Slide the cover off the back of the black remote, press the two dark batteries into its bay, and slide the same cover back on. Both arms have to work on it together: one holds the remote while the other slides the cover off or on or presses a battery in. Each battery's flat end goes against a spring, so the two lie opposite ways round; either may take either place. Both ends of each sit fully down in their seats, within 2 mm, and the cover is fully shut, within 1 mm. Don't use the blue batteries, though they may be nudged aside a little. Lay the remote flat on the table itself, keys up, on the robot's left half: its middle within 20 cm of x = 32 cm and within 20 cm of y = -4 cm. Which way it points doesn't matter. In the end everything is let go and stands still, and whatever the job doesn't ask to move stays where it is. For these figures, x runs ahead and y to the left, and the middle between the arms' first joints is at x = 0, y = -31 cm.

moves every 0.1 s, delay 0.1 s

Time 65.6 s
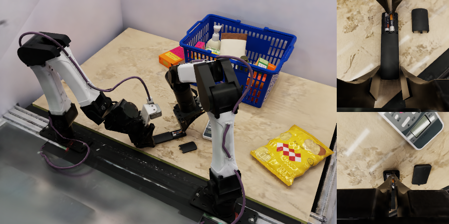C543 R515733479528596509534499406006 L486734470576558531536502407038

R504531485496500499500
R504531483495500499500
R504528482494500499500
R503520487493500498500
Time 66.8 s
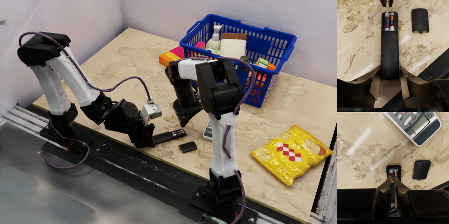C543 R514727478524597508535499406006 L486734470576558531536502407038

R507493458491499515500
R506509458490498512500
R503518464490498510500
R501518472492498509500
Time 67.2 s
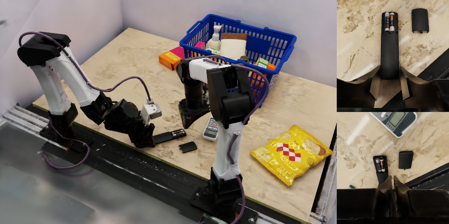C543 R516723468512599503534499406006 L486734470576558531536502407038

R500516481494498508500
R499514489497499507500
R499515493498499506500
R499516493497499506500
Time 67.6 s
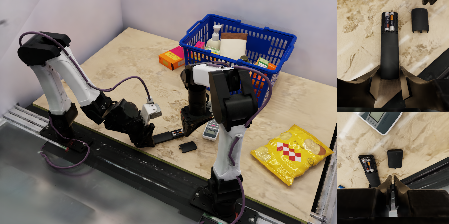C543 R517725463507600500535497406006 L486734470576558531536502407038

R500516493498499506500
R500515494498499505500
R500513494498499504500
R499509496498500503500
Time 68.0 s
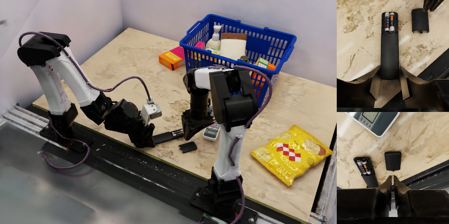C543 R517728462504600499536497407006 L486734470576558531536502407038

R500508497499500503500
R500508496498500503500
R501508496498500502500
R501507496
